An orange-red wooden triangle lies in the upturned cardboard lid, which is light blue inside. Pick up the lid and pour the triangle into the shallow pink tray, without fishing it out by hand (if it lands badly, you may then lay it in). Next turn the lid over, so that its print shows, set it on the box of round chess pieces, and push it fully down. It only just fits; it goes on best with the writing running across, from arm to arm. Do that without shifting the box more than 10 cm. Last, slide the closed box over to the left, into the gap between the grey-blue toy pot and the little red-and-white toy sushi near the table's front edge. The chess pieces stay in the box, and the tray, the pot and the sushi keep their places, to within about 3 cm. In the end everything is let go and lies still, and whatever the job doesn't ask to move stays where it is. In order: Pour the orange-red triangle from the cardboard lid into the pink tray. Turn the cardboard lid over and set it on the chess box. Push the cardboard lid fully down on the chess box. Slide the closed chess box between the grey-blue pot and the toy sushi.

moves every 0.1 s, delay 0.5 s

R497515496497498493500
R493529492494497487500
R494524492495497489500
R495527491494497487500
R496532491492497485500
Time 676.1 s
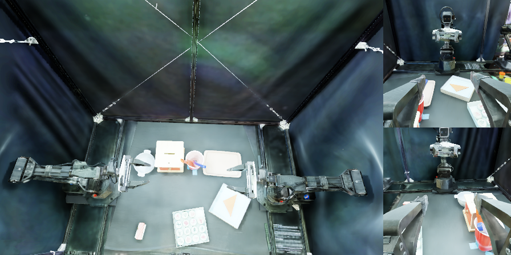C564 R544731300400493506506498600061 L459727305599489497497493400062

R497538490491497481500
R499538489492498481500
R501537490492499481500
R502534492493500481500
R504533493493501481500
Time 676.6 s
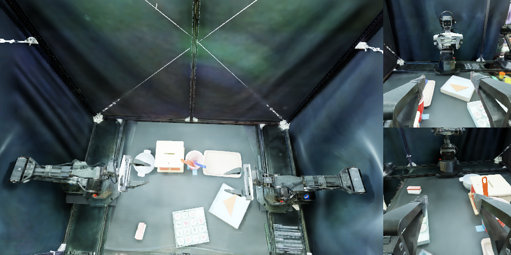C564 R542741297401510503503505600061 L459727305599489497497493400062

R506532494493502481500
R508530496494503482500
R510530497495504482500
R512529498496505482500
R513528500498505482500
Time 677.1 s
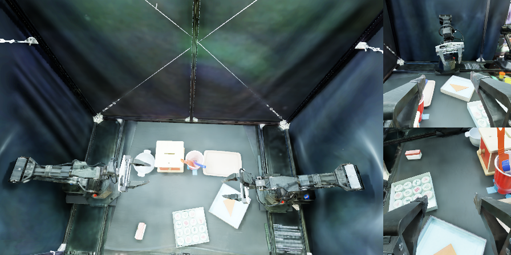C564 R542760294409541499506516599061 L459727305599489497497493400062

R515526502499506482500
R516525504500507482500
R518523505501508482500
R518521506501508482500
R511511504501505489500
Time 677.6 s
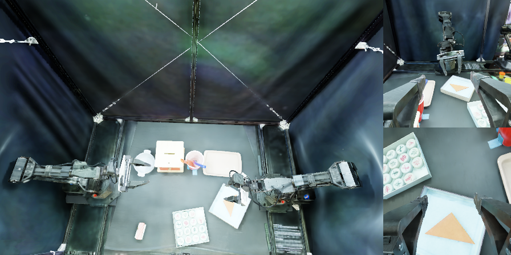C564 R548776293426567499519523595061 L459727305599489497497493400062

R509507505502505492500
R510507505503506492500
R510507505503505491500
R505503504502503494500
R503501504502503496500
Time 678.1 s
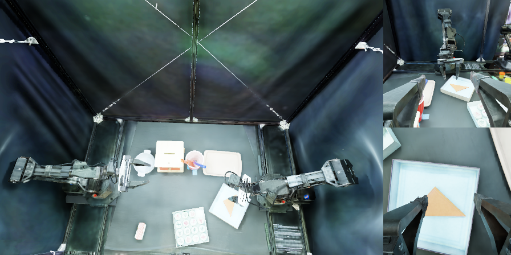C564 R556789294450586505536516592061 L459727305599489497497493400062

R503500505502504497500
R504501504502503496500
R503500503502503497500
R502500503502502497500
R502500503502502497500
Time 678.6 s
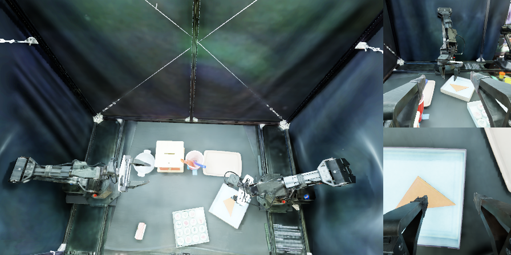C564 R561793296462592510544508589061 L459727305599489497497493400062

R502500503502503497500
R499498502
R497496501
R495495500
R495496500
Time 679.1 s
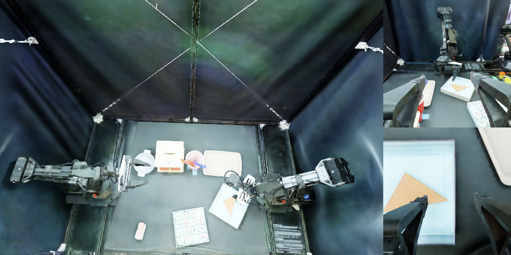C564 R565795298471595515550502587061 L459727305599489497497493400062

R495495500
R495495500
R496496500
R498497500
R499498500
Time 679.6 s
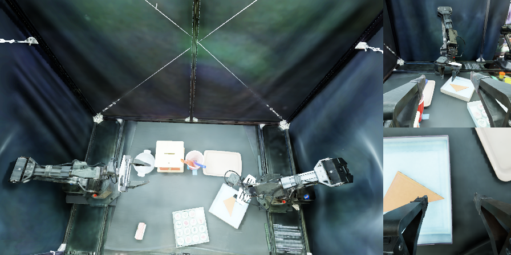C564 R566796298474595516552499585061 L459727305599489497497493400062

hold
hold
hold
hold
R502510500500500500492
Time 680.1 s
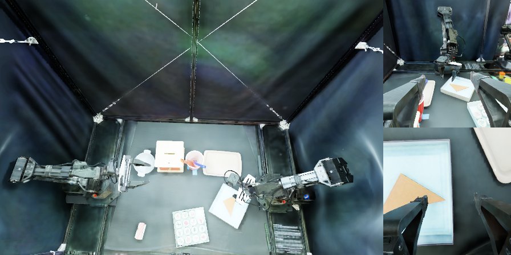C564 R565795298473595517552500586061 L459727305599489497497493400062

R505520500500500500492
R507524500500499499484
R508522501501499498484
R506515500500499498484
R507510501500499498484
R507507501500500498484
R507506502501500498484
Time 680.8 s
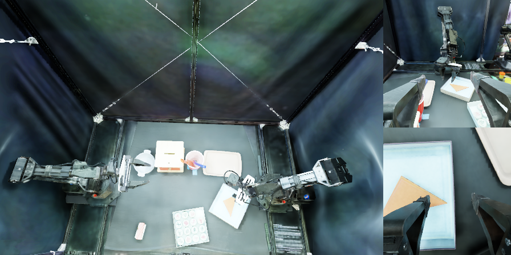C564 R564798298471594517552501585053 L459727305599489497497493400062

R508506502501500498484
R508505501500500498487
R505504500500500498490
R503502500500500499493
R502494500
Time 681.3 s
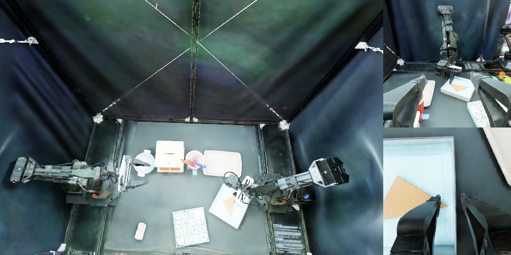C564 R564801298471594516552501586023 L459727305599489497497493400062

R502487500
R500477503
R496470505
R494476504
R494486503
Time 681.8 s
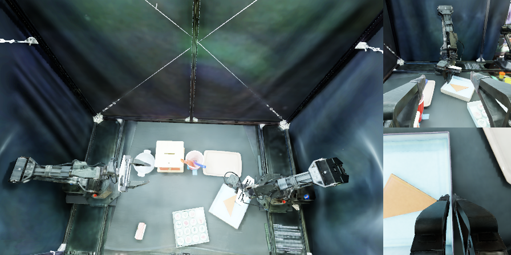C564 R566802298472595517552500586002 L459727305599489497497493400062

R494492501
R494494500
R494494500
R493494500
R495495501
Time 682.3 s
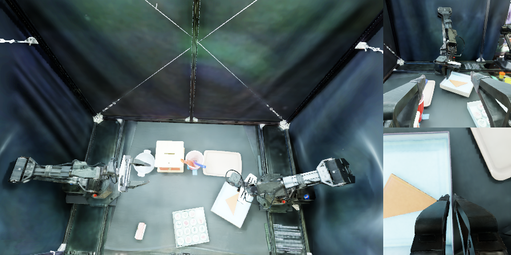C564 R567796299474595517551499586002 L459727305599489497497493400062

R497497501
hold
hold
hold
hold
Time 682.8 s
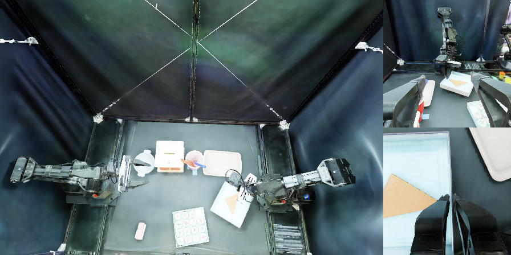C564 R567794299473595517551499586002 L459727305599489497497493400062

R499493513505498497500
R497484526509496495500
R496480533512496494500
R495480535513496493500
R494479535514495493500
R495481532513496494500
R494480533514496494500
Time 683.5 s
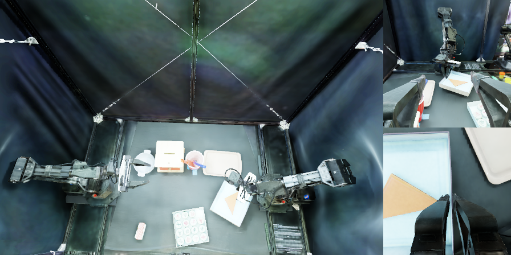C564 R566792302474595519549496587002 L459727305599489497497493400062

R492478534515495493500
R494482529513496494500
R493480529515495494500
R492478531517494493500
R493483523513495495500
